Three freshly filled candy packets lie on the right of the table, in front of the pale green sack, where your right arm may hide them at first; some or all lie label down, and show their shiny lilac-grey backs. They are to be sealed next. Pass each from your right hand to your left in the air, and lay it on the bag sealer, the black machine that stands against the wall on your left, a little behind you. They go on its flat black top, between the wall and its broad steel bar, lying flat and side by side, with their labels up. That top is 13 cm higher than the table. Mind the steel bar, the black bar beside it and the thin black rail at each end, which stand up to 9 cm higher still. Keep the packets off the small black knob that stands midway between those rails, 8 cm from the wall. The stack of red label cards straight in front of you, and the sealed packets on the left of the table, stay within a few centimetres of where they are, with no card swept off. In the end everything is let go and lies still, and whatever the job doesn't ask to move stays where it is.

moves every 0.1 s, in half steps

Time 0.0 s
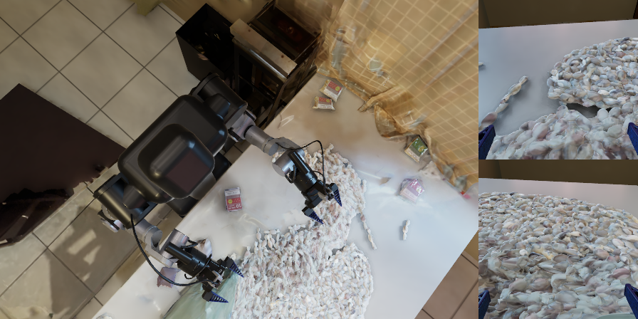C578 R499808189580529447445497416104e388797260 L594810258563529428425499434103e502803350

R509510508500488500494
R521520516499476498494
R531532522500464500500
R538542528502454499500
R532542523502456506500
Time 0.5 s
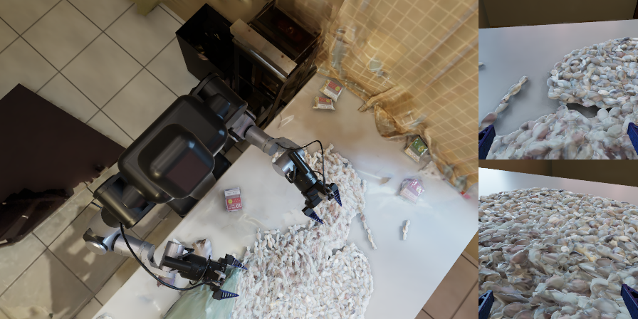C578 R506814196592528473472499404099e381785237 L594810258563529428425499434103e502803350

R525542521504460512500
R518530519511464520500
R506530513514470530500
R492518512516480539500
R475512510519488549500
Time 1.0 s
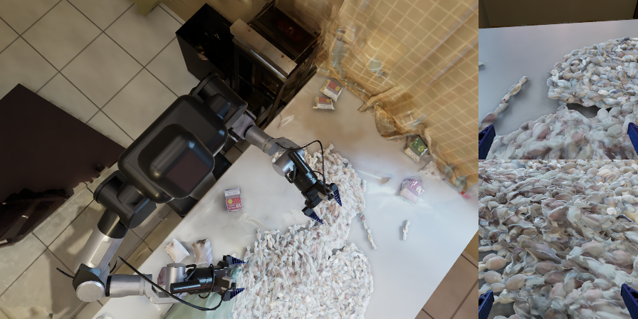C578 R507822200585553503496511401099e387758207 L594810258563529428425499434103e502803350

R464498516522498552500
R456490515520504553500
R447484523519510554500
R439480524516514554500
R431480533515518553500
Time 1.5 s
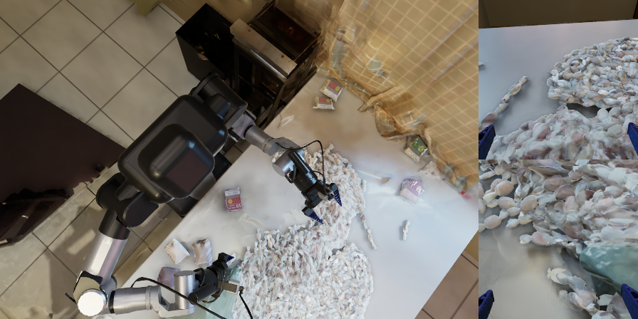C578 R492820207548587511477525406099e397746199 L594810258563529428425499434103e502803350

R428480535513522554500
R424480549512526555500
R419478556509528555500
R412478567505530553500
R407480573503534554500
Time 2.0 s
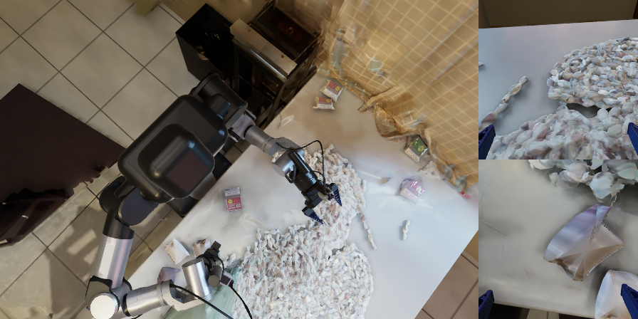C578 R469815221502599513440511421099e409744196 L594810258563529428425499434103e502803350

R426484561503526542500
R447488543501518530500
R474494522500508516500e513484497
R495498507e503480497
hold
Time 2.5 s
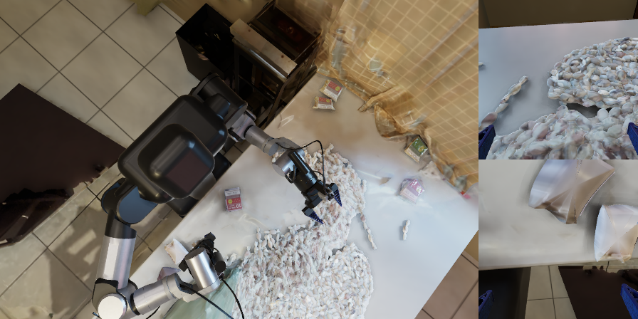C578 R460813229485598514431500428099e413742195 L594810258563529428425499434103e502803350

hold
hold
R476518483
R452536470
R429552457
R421558454
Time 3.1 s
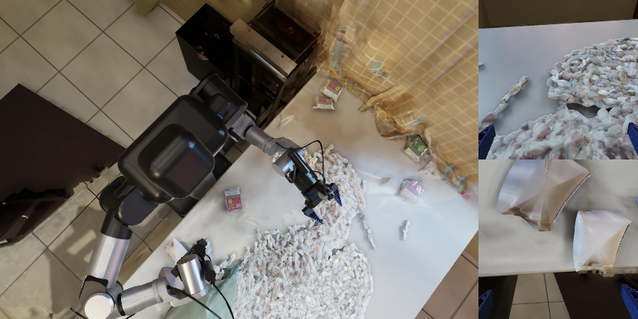C578 R450821221486598514431501427099e403741197 L594810258563529428425499434103e502803350

R419570458501504502500
R425580465
R448572483
R470558498
R490532503
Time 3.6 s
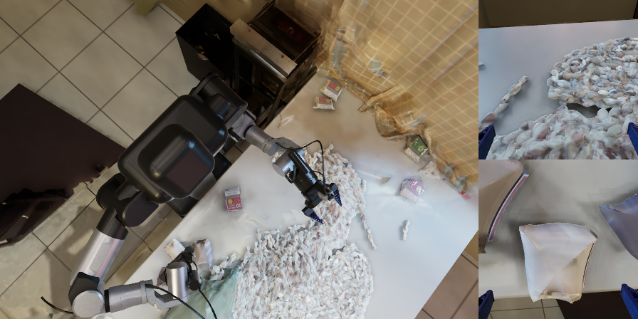C578 R437837216486598515430501429099e393741200 L594810258563529428425499434103e502803350

R495510504
hold
hold
R497526505500504500500
R493550511500508500500
R489556514501508502500
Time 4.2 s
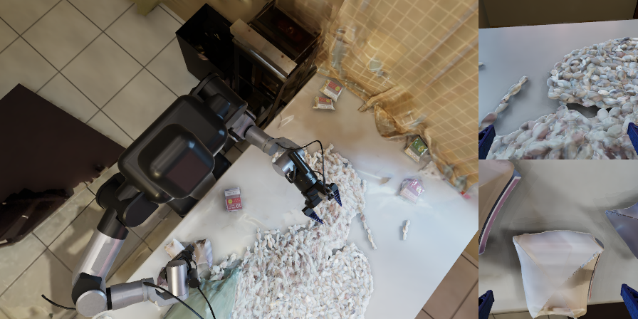C578 R436844217487598515428501431099e393745200 L594810258563529428425499434103e502803350

R492550512
R494536508
R494524505
R497512503
R500504503
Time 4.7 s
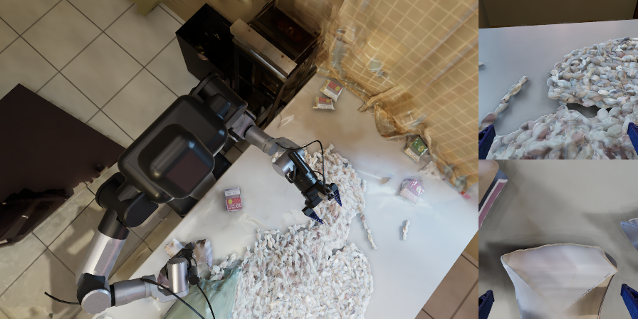C578 R435851218486598515427500432099e393749201 L594810258563529428425499434103e502803350

hold
hold
hold
R500500500500500500460 L490502500490502513495
R500500500500500500460 L478504502479504528495
R500500500500500500460 L469506510467504545500
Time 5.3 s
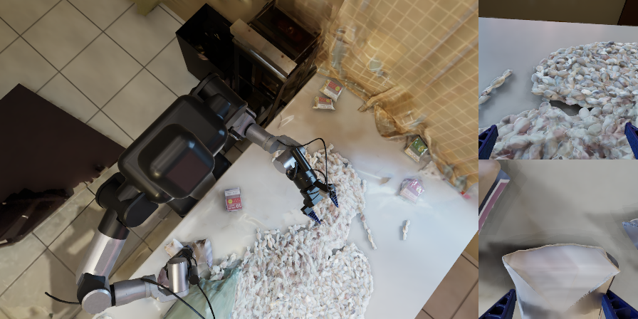C578 R435851218486598515427501432060e393749201 L590811257556530423425479437099e503803353

R500500500500500500460 L458508511457504558500e520486569
R500500500500500500460 L457510514455504562500e521482576
R500500500500500500460 L450516512457508561500
R500488500500500500460 L450510515462506567500
R500476500 L451506522467506571500
